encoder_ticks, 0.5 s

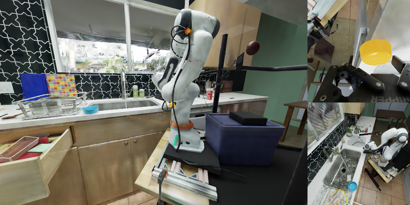R joints -38 -25 -16 -164 -61 130 121, 121 -352 26, -40 -46 -79, 78 -63 -2, 88. Camera -93 631 266, 39 -90 -22, -92 -40 0
1611,1764,1870,177,1348,3522,3419,88

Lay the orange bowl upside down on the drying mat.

1604,1786,1869,176,1316,3553,3453,88
